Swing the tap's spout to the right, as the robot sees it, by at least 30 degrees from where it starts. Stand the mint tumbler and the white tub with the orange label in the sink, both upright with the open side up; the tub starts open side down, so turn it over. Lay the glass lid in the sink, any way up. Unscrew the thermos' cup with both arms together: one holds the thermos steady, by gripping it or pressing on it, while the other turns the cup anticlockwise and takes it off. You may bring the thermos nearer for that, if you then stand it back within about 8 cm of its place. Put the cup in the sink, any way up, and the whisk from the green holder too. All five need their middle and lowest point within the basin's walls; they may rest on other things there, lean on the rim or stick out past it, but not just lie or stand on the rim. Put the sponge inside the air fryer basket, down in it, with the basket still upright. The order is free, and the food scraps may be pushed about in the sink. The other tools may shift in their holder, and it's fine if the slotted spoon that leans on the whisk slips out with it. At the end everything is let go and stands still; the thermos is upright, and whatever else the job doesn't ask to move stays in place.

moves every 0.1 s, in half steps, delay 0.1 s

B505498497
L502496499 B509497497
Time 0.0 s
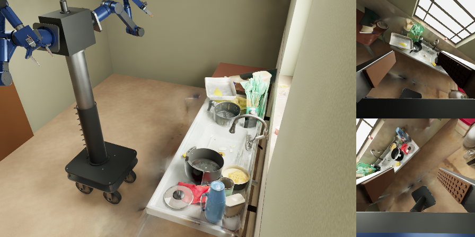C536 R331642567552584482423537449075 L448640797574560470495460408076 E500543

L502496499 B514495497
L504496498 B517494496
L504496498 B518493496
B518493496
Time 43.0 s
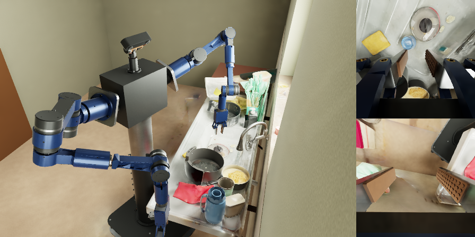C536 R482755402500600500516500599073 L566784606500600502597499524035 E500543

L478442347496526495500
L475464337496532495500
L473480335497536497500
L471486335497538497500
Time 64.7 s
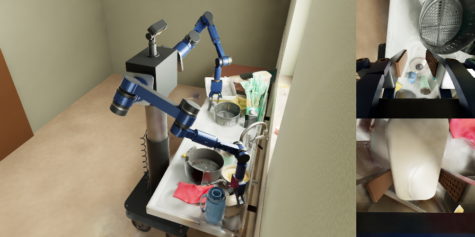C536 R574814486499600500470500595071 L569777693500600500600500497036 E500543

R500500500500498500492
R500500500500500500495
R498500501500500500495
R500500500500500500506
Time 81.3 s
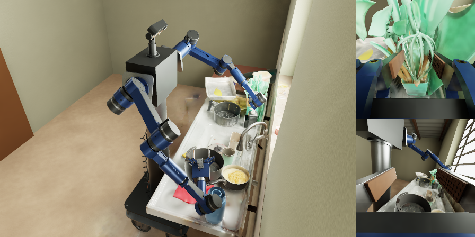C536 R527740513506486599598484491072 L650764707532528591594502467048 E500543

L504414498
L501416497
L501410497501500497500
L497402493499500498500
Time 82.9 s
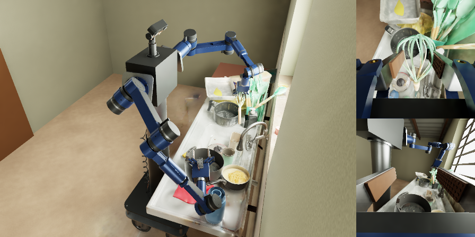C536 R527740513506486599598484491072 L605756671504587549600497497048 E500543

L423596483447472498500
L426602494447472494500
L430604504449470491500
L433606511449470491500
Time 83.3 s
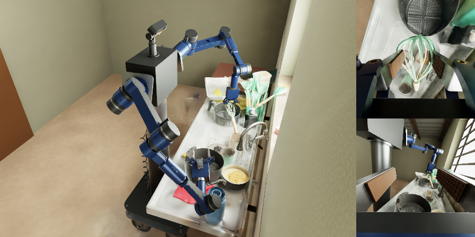C536 R527740513507486599598484491072 L589778666502600509598496520048 E500543

L433606516450470491500
L442604518463476494500
L451604517472484496500
L467600510481488497500
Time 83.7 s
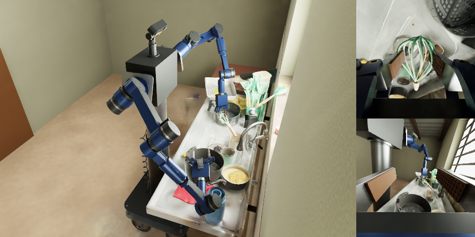C536 R527740513506486599598484492072 L579800667510597479592499540048 E500543

L473596507488494498500
L485588500494498500500
L490584502
L496584500
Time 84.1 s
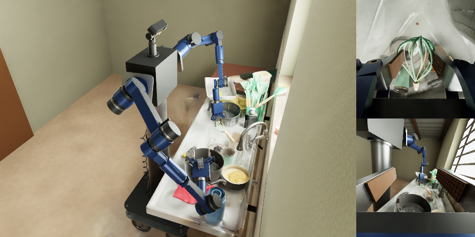C536 R527740513506486599598484492072 L576819669512596474590500543048 E500543

L493584499
L493578499
L495572498
L495552498
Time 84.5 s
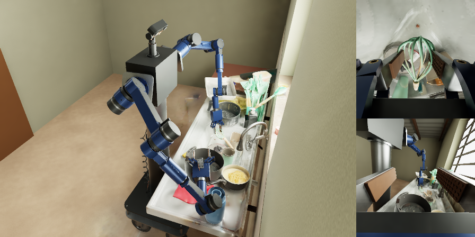C536 R527740513506486599598484492072 L576836669512596474590501543048 E500543

L495534498
L500518500500500500517
L498506501500500500517
L499500498500500500513
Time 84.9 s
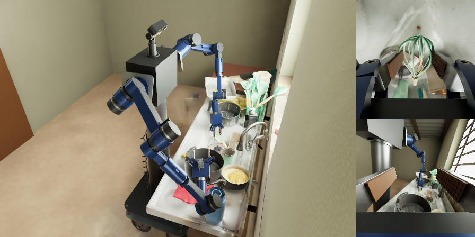C536 R527740513506486599598484492072 L576840668512596474590501543061 E500543

hold
hold
hold
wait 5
L501472502
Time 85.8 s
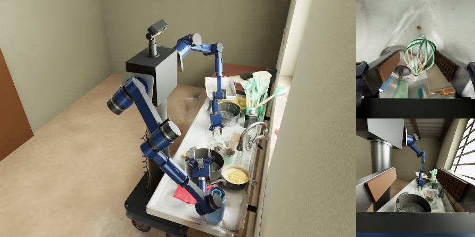C536 R527740513506486599598484492072 L576840668511596474590501543063 E500543

L501442502
L503420501
L499410498
L487400490
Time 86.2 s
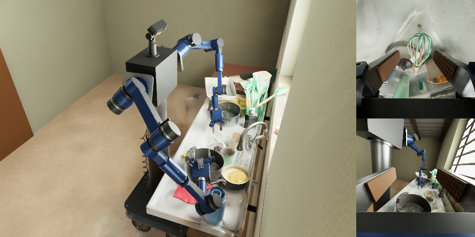C536 R527740513506486599598484492072 L574825668511596474591501542063 E500543

L475394482
L461398469
L452402457502502499500
L436426436505504502500
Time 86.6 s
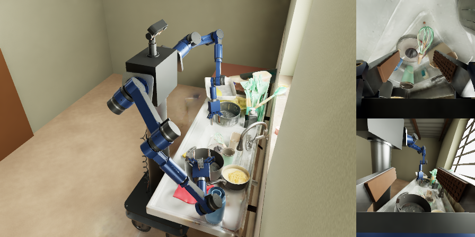C536 R527740513506486599598484492072 L566804662511596475591500542063 E500543

L427450420508504503500
L420472403509506505500
L420488397510508504500
L417494396511508506500
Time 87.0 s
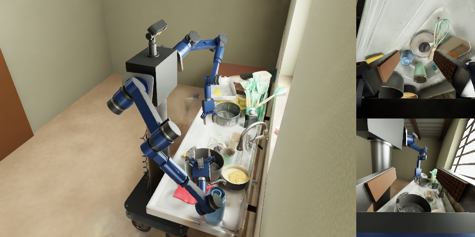C536 R527740513506486599598484492072 L551797645508598483592499540063 E500543

L415492395511508506500
L416492397511508506500
L416494397511508506500
L420498401511506506500
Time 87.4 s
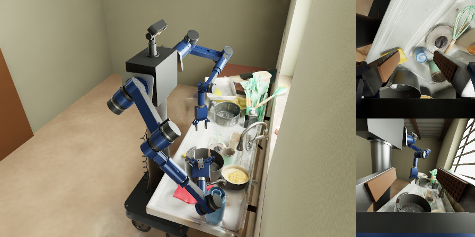C536 R527740513506486599598484492072 L534796624503600493593500536063 E500543

L420500403510506504500
L438524413508506503500
L450546423506506504500
L472564444
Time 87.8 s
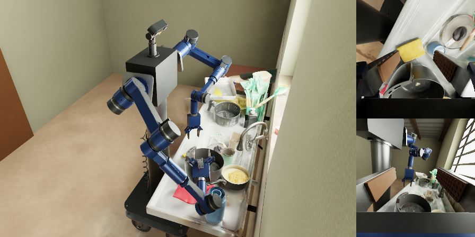C536 R527740513506486599598484492072 L522801606500600499595500532063 E500543

L485570459
L492540482
L494510496
hold
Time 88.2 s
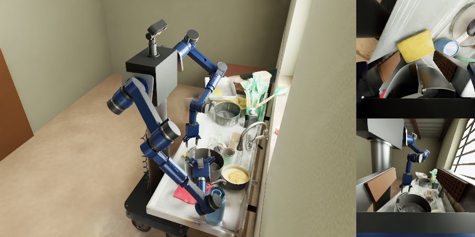C536 R527740513506486599598484492072 L520810601499600500595500532063 E500543

hold
L498526501502498499495
L497550499502498499495
L494556500501498502489
L494556500501498502489
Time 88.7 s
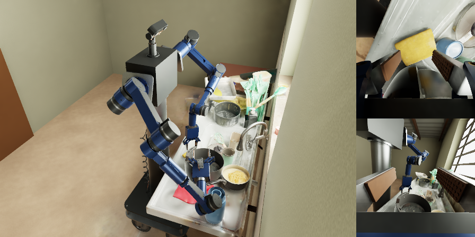C536 R527740513506486599598484492072 L520818601499600501594501533056 E500543

L496550502500500500489
L496542502500500500489
L497524503500500500489
L496508502500500500489
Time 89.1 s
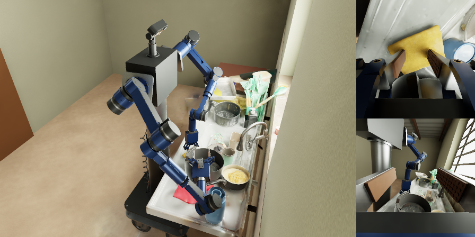C536 R527740513506486599598484492072 L520826601499600501594500534038 E500543

L503502518500500500489
L510500535500500500490
L513500536500498500494
L511500530
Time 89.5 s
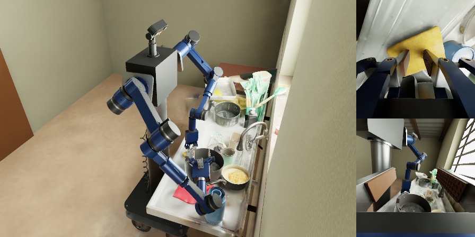C536 R527740513506486599598484492072 L520826606499600500594501534025 E500543

L503484523
L499468518
L498454520500508500500
L501444523500514500500
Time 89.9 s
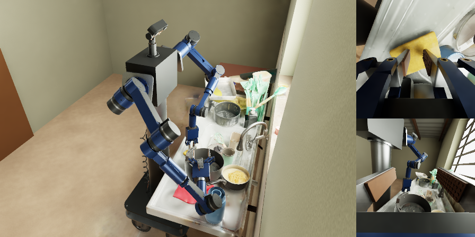C536 R527740513506486599598484492072 L520820611499600500595501532025 E500543

L509464516500540500514
L516490508500566500514
L519502505500570500522
L519504505500570500514
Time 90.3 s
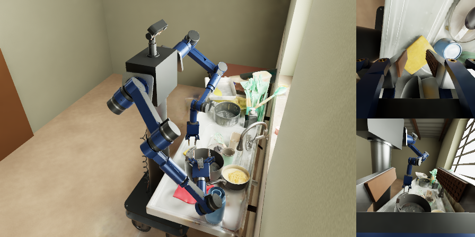C536 R527740513506486599598484492072 L523816613499600501599501489042 E500543

L519504505500570500521
L517504504500568500514
L517504504500570500521
L519506505500570500514
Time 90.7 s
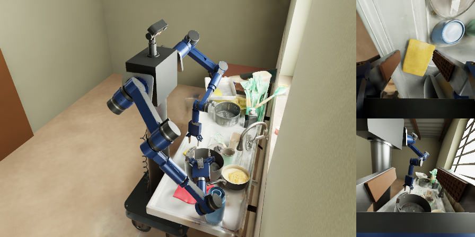C536 R527740513506486599598484492072 L526817614499600501579501438065 E500543

L512504504500538500510
L503500501500506500500
hold
hold
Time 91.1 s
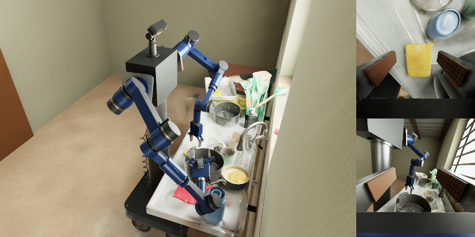C536 R527740513506486599598484492072 L528818614499600501568501426074 E500543

L501518497500498500500
L502534495500496500500
L498538496
L498536496500496500500
L499532498
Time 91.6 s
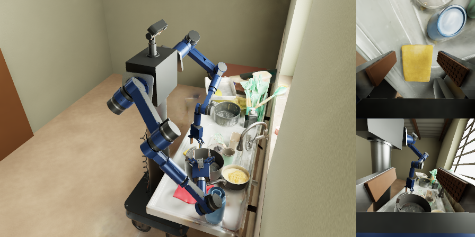C536 R527740513506486599598484491072 L529824613499600501570501428074 E500543

L498530501
L498530501
L498528501
L498516501500500500495
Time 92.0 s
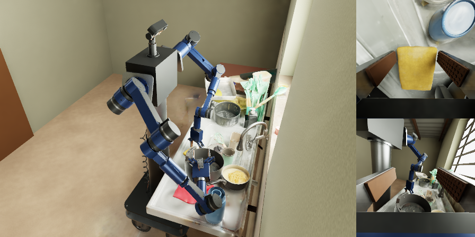C536 R527740513506486599598484491072 L529831613499600501570501429074 E500543

L498504501500500500495
L499500498500500500495
L500500500500500500489
L500500500500500500489
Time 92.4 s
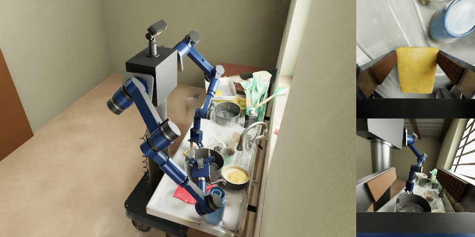C536 R527740513506486599598484491072 L529831613499600501570501429068 E500543

L500500500500500500489
L497500499500500500489
L499500498500500500495
L500500500500500500495
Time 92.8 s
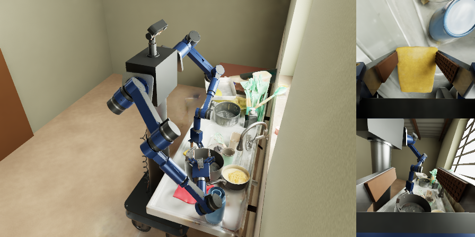C536 R527740513506486599598484491072 L529831613500600501570501429065 E500543

L500500500500500500495
L500500500500500500505
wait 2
L497474514
L496448528
L504426546
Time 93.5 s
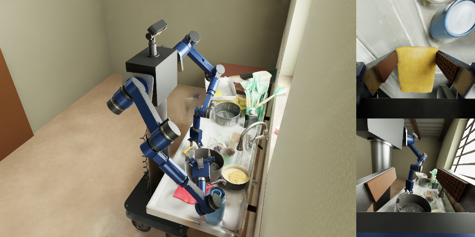C536 R527740513506486599598484491072 L528826616499600501570501428065 E500543

L510410559
L519404570
L521404576
L538410586
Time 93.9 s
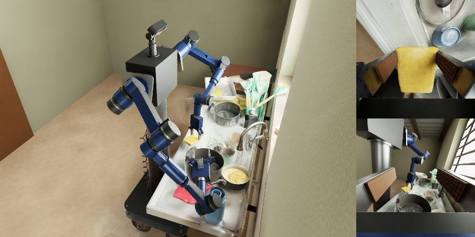C536 R527740513506486599598484491072 L530806630499600501570501428065 E500543

L550416594
L567430602
L577440606
L583448608
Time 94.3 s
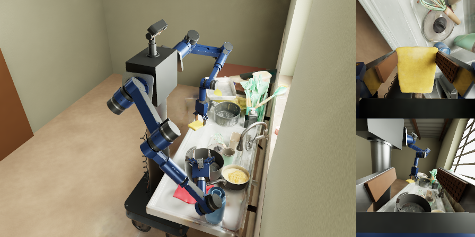C536 R527740513506486599598484491072 L542791651499600501569501428065 E500543

L583452610
L590464610503494497500
L593472608505492496500
L596482605505492496500
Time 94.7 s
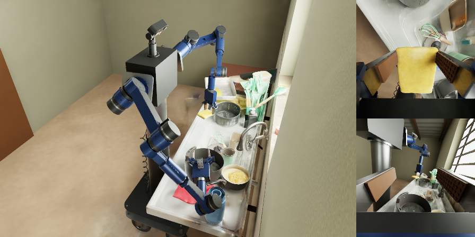C536 R527740513506486599598484491072 L560782673500600502570501428065 E500543

L596492605505490496500
L594500599507490495500
L596504599506490493500
L594508595506490493500
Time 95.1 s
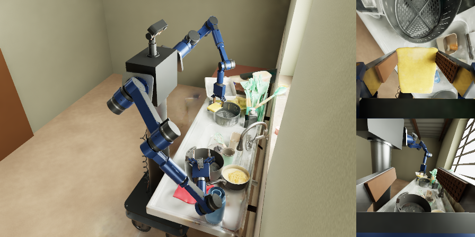C536 R527740513506486599598484491072 L580782693503600505573501432065 E500543

L596508599507488495500
L585528588505490496500
L576550578505492496500
L544576549504496498500
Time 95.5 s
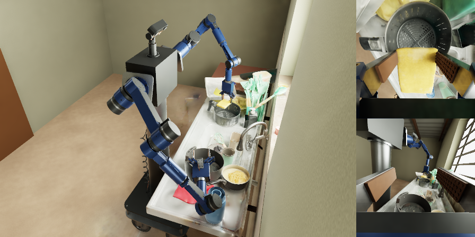C536 R527740513506486599598484492072 L599787712507599509578500437065 E500543

L519594525
L501600508
L496600502
L493598499
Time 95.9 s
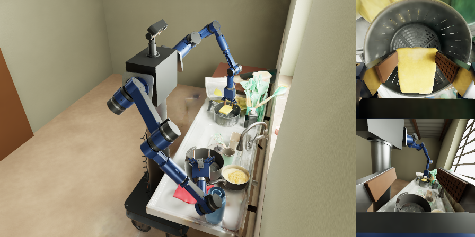C536 R527740513506486599598484492072 L602807715507599510579500438065 E500543

L494598500
L495582498
L494566496
L496536500
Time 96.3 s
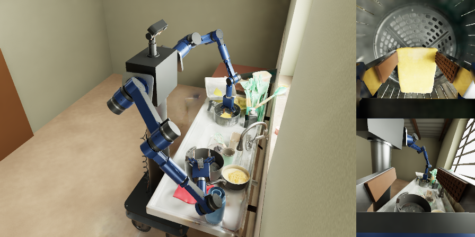C536 R527740513506486599598484492072 L601825715507599510579501438065 E500543

L496510500
hold
hold
L500502500500500500514
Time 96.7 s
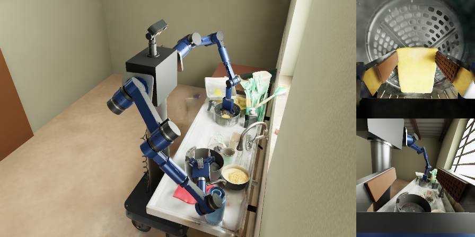C536 R527740513506486599598484492072 L601826715507599510579501438065 E500543

L500504500500500500510
L500504500500500500508
L500504500
L500506500
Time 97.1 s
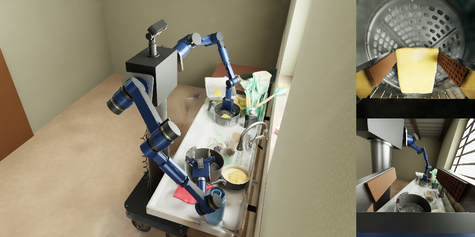C536 R527740513506486599598484492072 L601826715507599510579501438074 E500543

L500504500
L500504500
L500506500
L499504498
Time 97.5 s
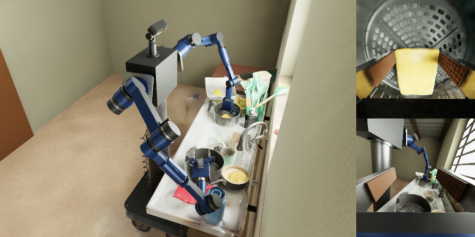C536 R527740513506486599598484492072 L601828715507599510579501438074 E500543

L499504498
L500504500
L500504500
L500504500
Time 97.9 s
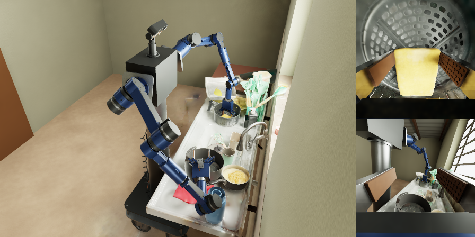C536 R527740513506486599598484492072 L601828715507599510579501438074 E500543

L500506500
L500504500
L500504500
L500506500
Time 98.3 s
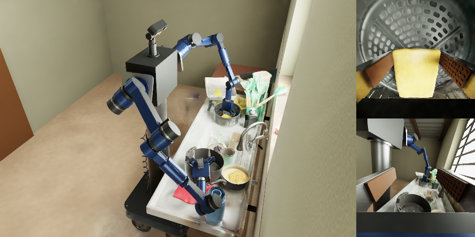C536 R527740513506486599598484491072 L601829715507599510579501438077 E500543

L499504498
L500500500
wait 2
L499502498500500500506
L499478498
L500456500
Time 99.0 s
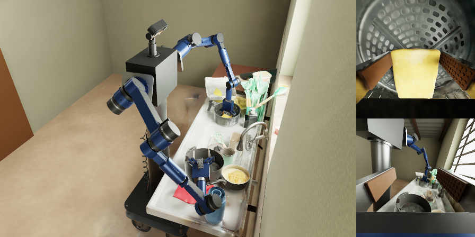C536 R527740513506486599598484491072 L601827715506599510578501438076 E500543

L503436503
L503424501
L503410501
L503398501
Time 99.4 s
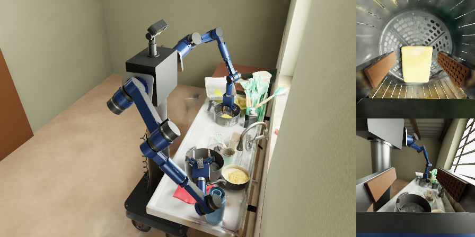C536 R527740513506486599598484491072 L601813715506599510578501438075 E500543

L505394502
L507392501
L507392501
L504392500
